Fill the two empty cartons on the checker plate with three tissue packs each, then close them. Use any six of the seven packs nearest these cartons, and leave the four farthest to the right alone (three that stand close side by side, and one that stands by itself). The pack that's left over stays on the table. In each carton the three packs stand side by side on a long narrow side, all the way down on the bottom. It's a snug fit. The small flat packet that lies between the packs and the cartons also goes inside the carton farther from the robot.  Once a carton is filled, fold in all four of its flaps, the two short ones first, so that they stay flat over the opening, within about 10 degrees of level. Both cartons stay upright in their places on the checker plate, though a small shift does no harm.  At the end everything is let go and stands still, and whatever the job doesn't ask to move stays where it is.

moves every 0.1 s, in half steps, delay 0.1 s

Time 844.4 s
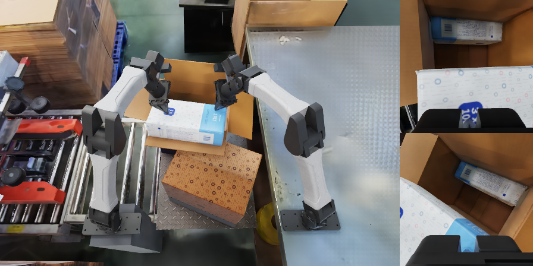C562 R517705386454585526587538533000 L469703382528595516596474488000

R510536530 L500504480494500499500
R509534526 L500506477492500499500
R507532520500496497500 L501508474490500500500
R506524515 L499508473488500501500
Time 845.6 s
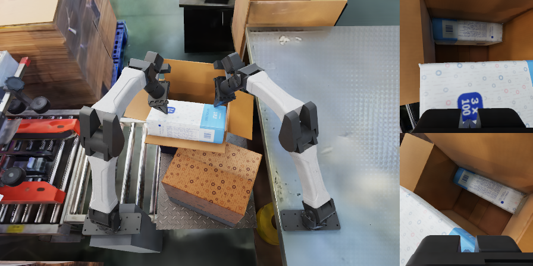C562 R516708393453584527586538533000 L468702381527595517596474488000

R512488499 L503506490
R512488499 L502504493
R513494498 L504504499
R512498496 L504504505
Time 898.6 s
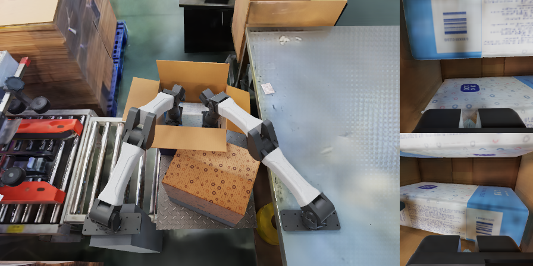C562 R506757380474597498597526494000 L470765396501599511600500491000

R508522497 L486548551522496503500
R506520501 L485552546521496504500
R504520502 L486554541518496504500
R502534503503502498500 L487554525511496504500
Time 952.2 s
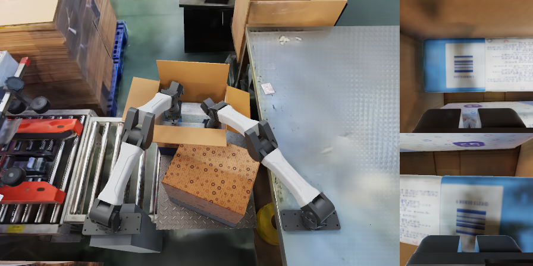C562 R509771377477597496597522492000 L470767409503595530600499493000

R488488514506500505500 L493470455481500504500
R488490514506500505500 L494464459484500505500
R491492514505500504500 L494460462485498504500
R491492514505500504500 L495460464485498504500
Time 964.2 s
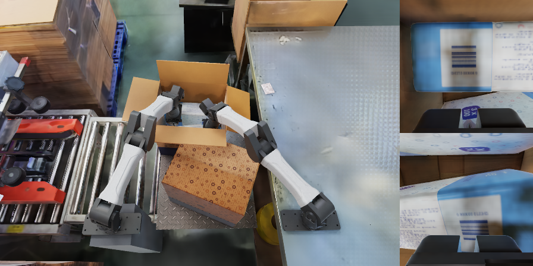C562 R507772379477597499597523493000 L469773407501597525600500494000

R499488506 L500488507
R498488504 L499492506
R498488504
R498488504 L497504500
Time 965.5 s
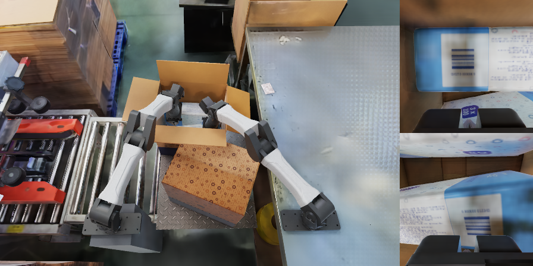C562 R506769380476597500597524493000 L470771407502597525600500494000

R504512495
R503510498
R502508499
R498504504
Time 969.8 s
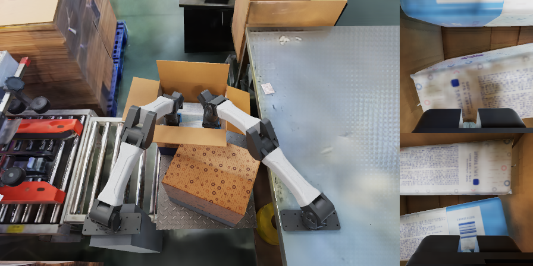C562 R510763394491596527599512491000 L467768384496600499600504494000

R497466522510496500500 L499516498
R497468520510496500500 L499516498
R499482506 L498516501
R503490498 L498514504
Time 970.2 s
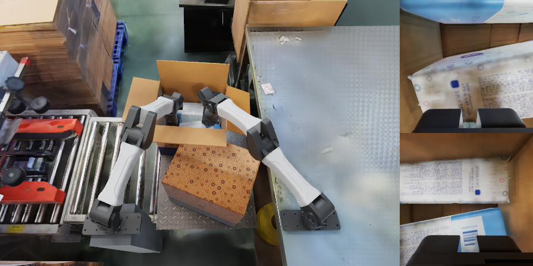C562 R510760398491594533599512491000 L467769383497600497600503494000

R502488496 L498514507
R501490494 L497514510
R501490494 L497512512507500502500
R499490496 L497512512507500502500
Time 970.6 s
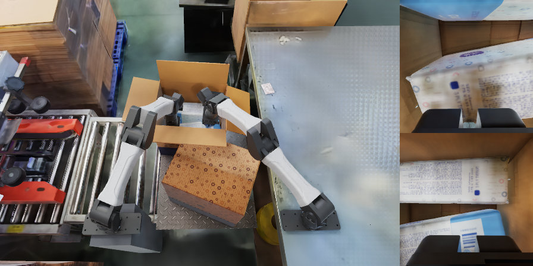C562 R510760397492594533599511492000 L467769382497600496600503494000

R497490500 L496512515507500502500
R496492501 L496510518508502501500
R497496500 L497508522511502502500
L497508522511502502500
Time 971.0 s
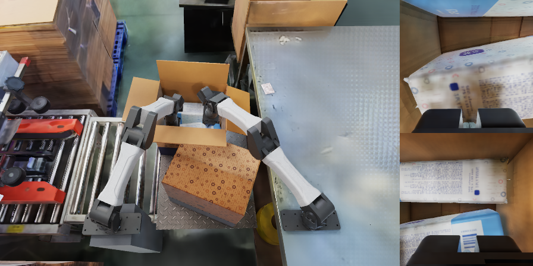C562 R510759397492594533599511493000 L467769381497600494600503494000

L495508524511502502500
L497508522511502502500
L495508524511502502500
R502508529513502500500 L497508522511502502500
R506514558526502498500 L497508522511502502500
R506514561528502497500 L499508521510502500500
R512520572532504496500 L499508521510502500500
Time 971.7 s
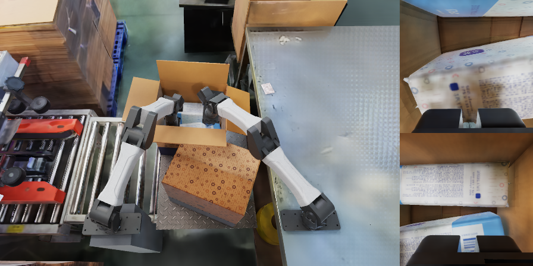C562 R510759401491592538599512494000 L467769381497600494600503494000

R514532575532506493500 L499508521510502500500
R513550558525504493500 L499508521510502500500
R513570538518504494500 L500508520510502500500
R519598506504502492500 L500508520510500500500
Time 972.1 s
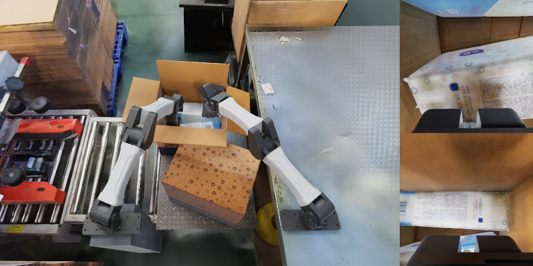C562 R509756410490585551599515495000 L467769381497600494600503494000

R525616486496502488500 L500508520510500500500
R526608481493502488500 L499508521510502500500
R525602473490502487500 L500508520510502500500
R524596469488500487500 L500508520510502500500
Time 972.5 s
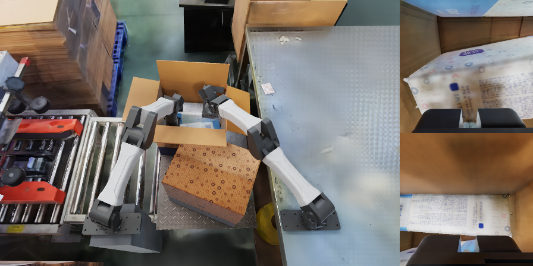C562 R510760411490585553599514495000 L467769381497600494600503494000

R523592465486500488500 L500508520510502500500
R524592462486500488500 L499508521510500500500
R523588457485498486500 L499508521510500500500
R522586456483498488500 L499508521510502500500
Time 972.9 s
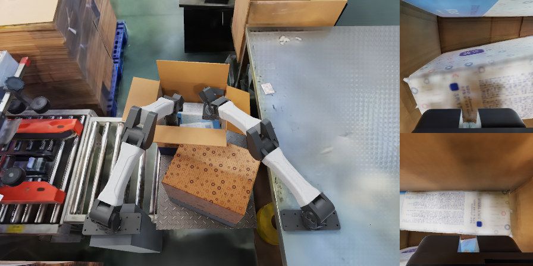C562 R510764410491586551599513495000 L467769381497600494600503494000

R517576460484498489500 L500508520510502500500
R519576458484498489500 L500508520510502500500
R519576458484498489500 L500508520510502500500
R519576458484498489500 L500508520510502500500
R520576460484498489500 L500508520510502500500
R520576460484498489500 L499508521510500500500
R521574461484498489500 L499508521510500500500
R521570464484498489500 L499508521510502500500
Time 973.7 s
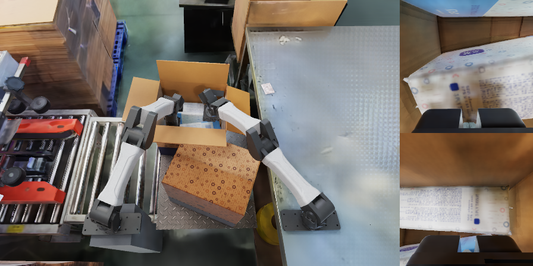C562 R511765409492586550599512495000 L467769381497600494600503494000

R519566463486498491500 L500508520510502500500
R524562459484500489500 L500508520510502500500
R525552456483500488500 L500508520510502500500
R522540456482498489500 L500506520510502500500
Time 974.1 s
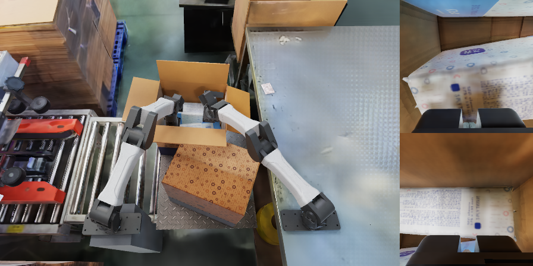C562 R511769411492585552599513495000 L467770381497600494600503494000

R522536456482498489500 L500504520510502500500
R521534459482498489500 L500504520510500500500
R521532461484500489500 L500504520510500500500
R518530464486500491500 L500502520510500500500
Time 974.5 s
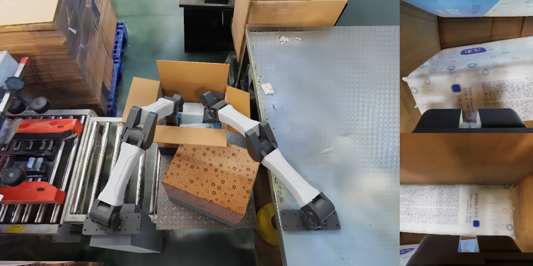C562 R511770410492586551599512495000 L467770381496600494600503494000

R519530466486500491500 L500500520510502500500
R517528467486500491500 L500500520510502500500
R517528467486500491500 L502500519510502500500
R517528467486500491500 L502500519510500500500
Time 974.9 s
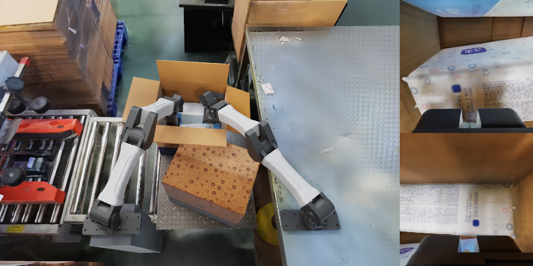C562 R511770410492586550599512495000 L467770381496600495600503494000

R517528467488500491500 L500500520509500498500
R517528470488500491500 L502500519509500498500
R517528470488500491500 L502500519509502498500
R517528470486500491500 L503500518507502500500
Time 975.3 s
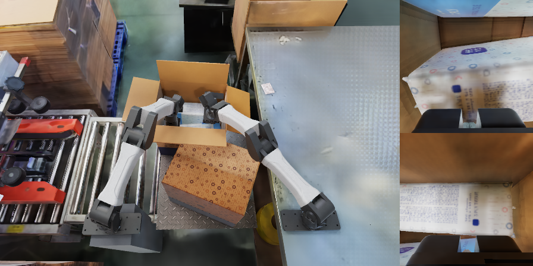C562 R511770409492586550599512495000 L467770381496600495600503494000

R517528470486500491500 L502500519509502498500
R517528470487500490500 L502500519509500498500
R517528470488500491500 L502500519509500498500
R517528470488500491500 L503500518509500498500
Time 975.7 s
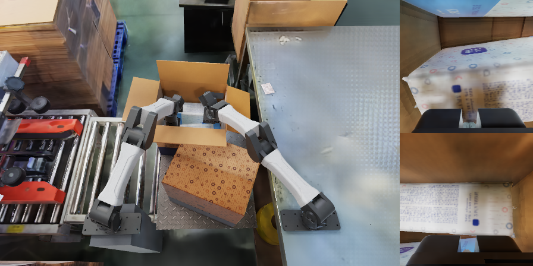C562 R511770409493586550599511495000 L467770381496600495600503494000

R516528468488500491500 L503500518507502500500
R500500500500500500500 L500500500500500500500
hold
hold
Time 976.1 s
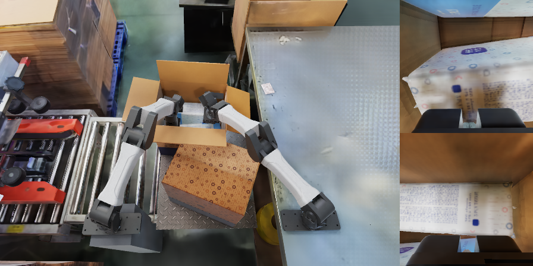C562 R511770409493586550599511495000 L467770381496600495600503494000

hold
R504500485493502498500 L500498510507500500500
R505498471488504497500 L501496522514502499500
R506508458484502495500 L504494535519500498500
R508518444478500494500 L506492551523500497500
R508524434474496492500 L506490568530500497500
R506528425471494492500 L508486587538498497500
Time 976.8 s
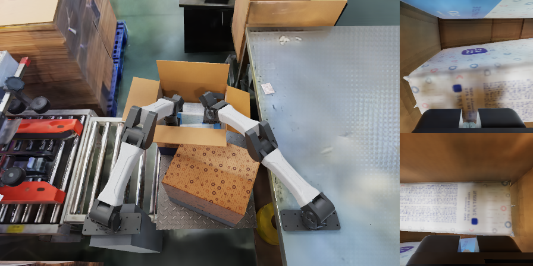C562 R512770409493587550599511494000 L467771382497600496600503494000

R506530425471494492500 L512482612546498495500
R506534422470492490500 L517478635555500493500
R504532426471492492500 L520472646560500492500
R504532429471494492500 L523466653566498490500
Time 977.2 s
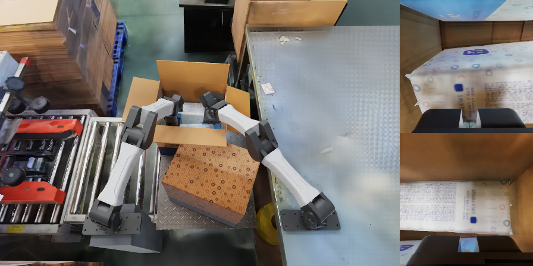C562 R512770408494587549599511494000 L467771383496600498600504494000

R502532430474494492500 L524468647563500490500
R500532434475494494500 L526468641559500488500
R500532437476494495500 L528464647563498487500
R498530438476494495500 L529464644562498486500
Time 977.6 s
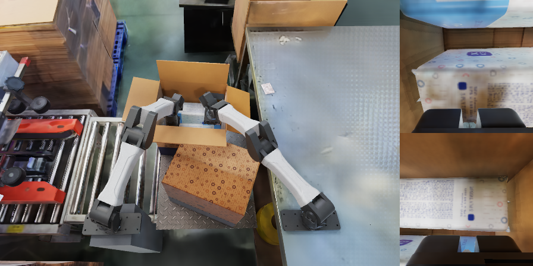C562 R513770407495588547599509494000 L466771385494600502600506493000

R497530440476494495500 L529462641560498487500
R497530440479494496500 L531462640559498485500
R497530442479494496500 L531460647564498484500
R496530445480494497500 L533460643561498484500
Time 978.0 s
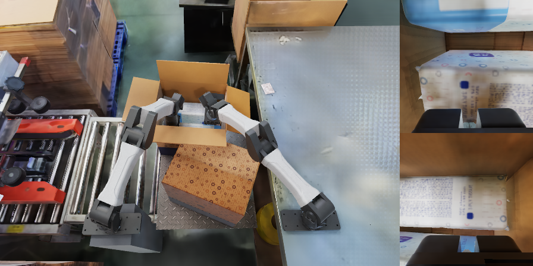C562 R513770407496589546599508494000 L466771387493600505599507493000

R495530446480494497500 L532460639560498482500
R494530449480494497500 L534456645564498482500
R494530449480494497500 L535456642561498481500
R493530450483494498500 L535456639560498482500
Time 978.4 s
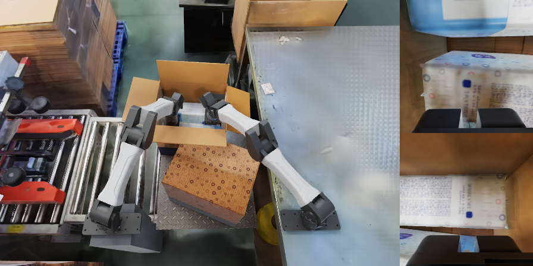C562 R514770406496589546599508494000 L465771388493599508599508493000

R493530450483494498500 L537456635557498482500
R492530453483494498500 L539454641561498481500
R492528453483494498500 L538454639560498480500
R492528453484494499500 L540454635558498481500
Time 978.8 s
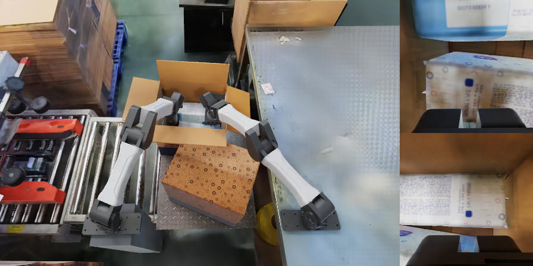C562 R514770406496589545600507494000 L465771390492599511599509493000

R492528456484494499500 L540452638560500480500
R490528457484494499500 L540452633557500479500
R490528460486494498500 L540450635560500480500
R488528461487494500500 L541450634559500478500
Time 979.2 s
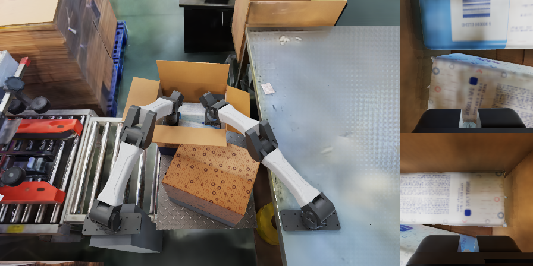C562 R514771405497590544600507494000 L465771394491598517599510494000

R488528461488494501500 L543450633559500478500
R488528461488494501500 L545452619551500479500
R488526461487494500500 L547452615549500478500
R488516481494496502500 L546460593540500480500
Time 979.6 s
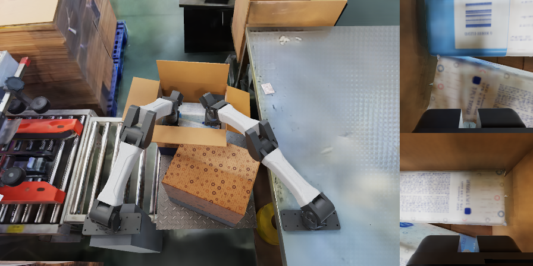C562 R514771405497590544600507494000 L464771396491598520599510494000

R488508497500498503500 L542466576533502480500
R488502507504500505500 L541472564528502481500
R486498515508500507500 L538476554524502482500
R486498515508500507500 L538476554524502482500
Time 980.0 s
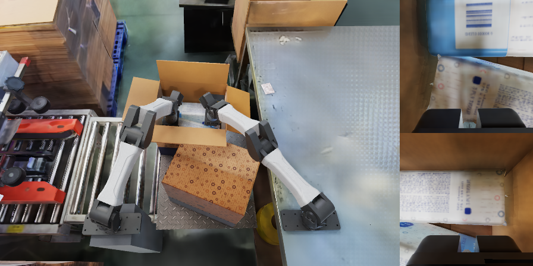C562 R514771405497590544600507494000 L464771396491598520599510494000

R488496517509502506500 L535478546520502483500
R489494521509502506500 L533480540518502484500
R490492523509502506500 L532482536515502484500
R488490524510502507500 L533484530514502485500
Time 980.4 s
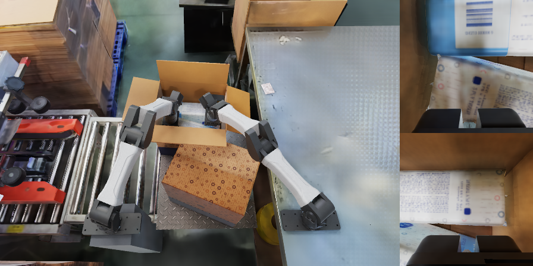C562 R514771405497590544600507494000 L464771396491598520599510494000

R488488527512502506500 L532484526511502484500
R487486530512502506500 L530486520509502486500
R486484531513502508500 L530488517508502487500
R487484530513502508500 L530488517506502485500
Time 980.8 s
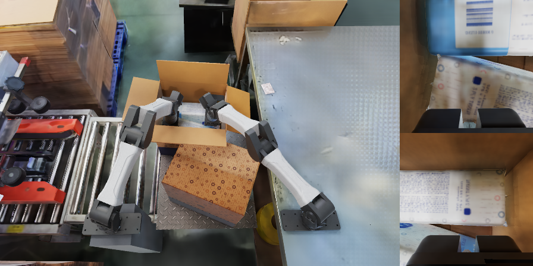C562 R514772405497590544600507494000 L464771395491598520599510494000

R487484530513502508500 L530488517508502487500
R486482528512502509500 L530486517508502487500
R485480526510502507500 L530486517509502486500
R485480526510502507500 L530488517508502487500
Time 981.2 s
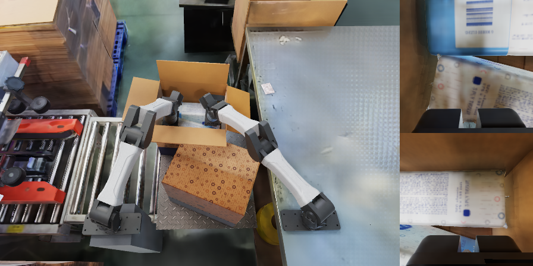C562 R514772405497589545600507493000 L464771395491598520599510494000

R487480525510502507500 L530486517509502486500
R487478522510502507500 L530486517508502487500
R487478522510502507500 L530486517508502487500
R487476520509500506500 L530486517506502485500
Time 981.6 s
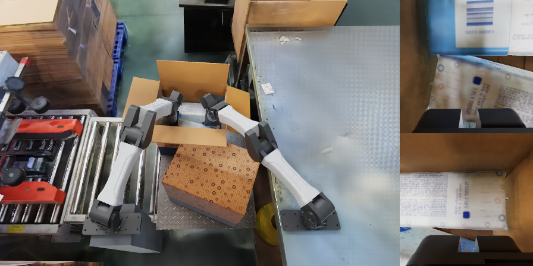C562 R514774407497589546599508493000 L464771395491598520599510494000

R485470514506500505500 L530486517508502487500
R486470515506500505500 L530486517508502487500
R486470515506500505500 L530486517508502487500
R487470512506500505500 L530486517508502487500
R485444496498500504500 L528466511505502486500
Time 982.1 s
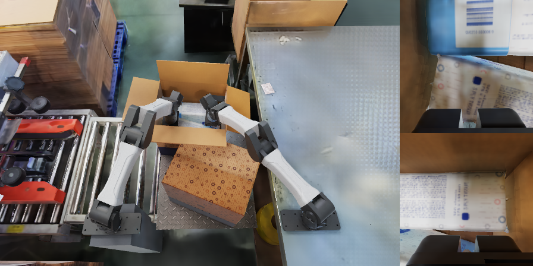C562 R515774407496589546599508493000 L464771395491598520599510494000

R484416479491500502500 L525446503502502489500
R482392473488500504500 L524424499499502488500
R479374469488498504500 L522402496498502487500
R471390465486498511500 L525402506495502484500
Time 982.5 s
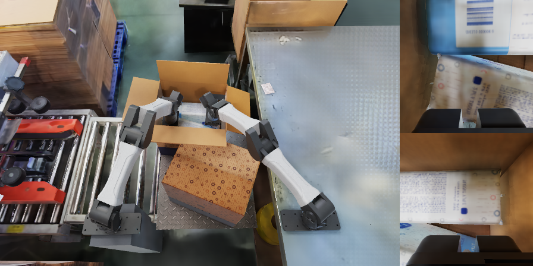C562 R515768404498591542600506493000 L464771395491598520599510494000

R472418463484500512500 L528402514495502484500
R480452460483500510500 L528404524495502484500
R490474460480502507500 L528412527496502485500
R490476467485502506500 L520432520496502488500
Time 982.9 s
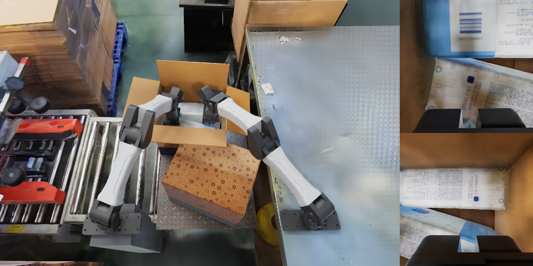C562 R511758399493593536599510494000 L467766397496598518600505493000

R487468480490502507500 L512444516498502491500
R486468485492500509500 L509450518502500493500
R488468487490500510500 L510452523505500494500
R488470487491500512500 L512456526507500492500
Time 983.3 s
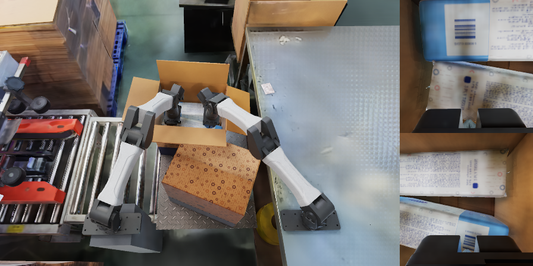C562 R511759394492596528599510493000 L468765398498599516600504493000

R488470491491500512500 L513458530510500493500
R490472497494500512500 L513458530511500492500
R490468507500502510500 L513456530511500492500
R492468513502502509500 L513456530511500492500
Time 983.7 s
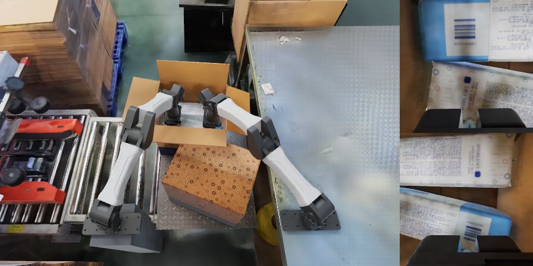C562 R510760390489597521599512494000 L468765398498599516600504493000

R492466516505504506500 L513456530511500492500
R493464520505504506500 L513456530511500492500
R494464522506504505500 L513456530511500492500
R493466520506502505500 L513456530510500493500
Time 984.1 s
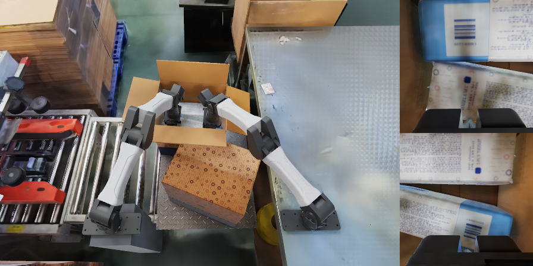C562 R509758390488597521599514494000 L468765398498599516600503493000

R494480512504502505500 L513458530510500493500
R499490506 L512460529511500494500
R501490504 L506472518508500497500
R502490506 L492486486494500502500
